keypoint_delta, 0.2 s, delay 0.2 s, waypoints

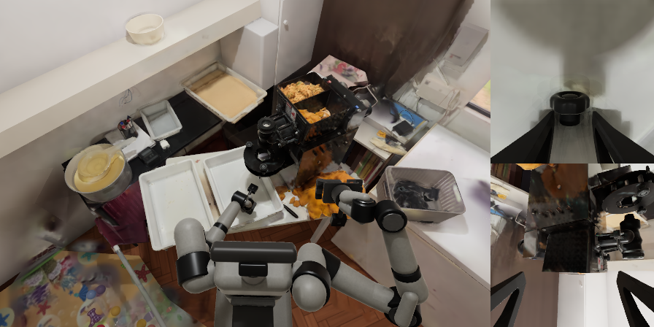R 270 763 417, 5 63 77, -100 2 5, 89. L -16 1299 569, 15 95 26, 87 -1 -49, 37. Camera 1324, -2 84 54, 100 2 0

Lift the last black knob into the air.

L500503500505499500497499504
